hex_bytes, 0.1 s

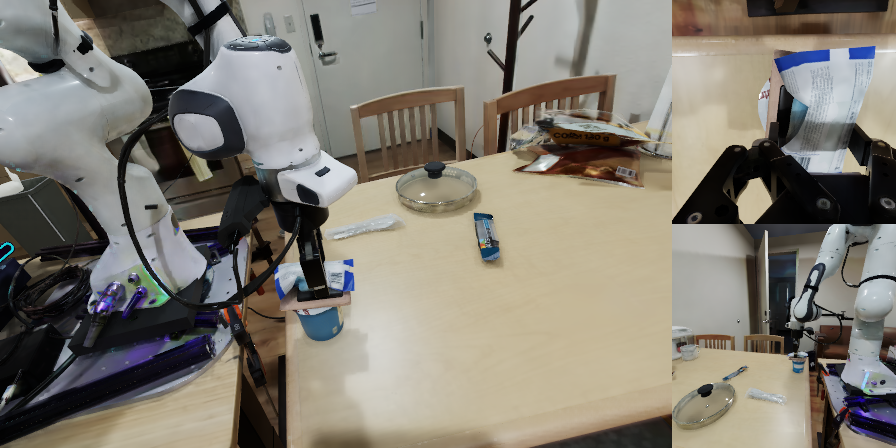R -91 366 411, 0 100 1, -11 -1 99, 65. Camera 475, -10 54 83, 98 17 0

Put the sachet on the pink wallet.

800800800800800800000
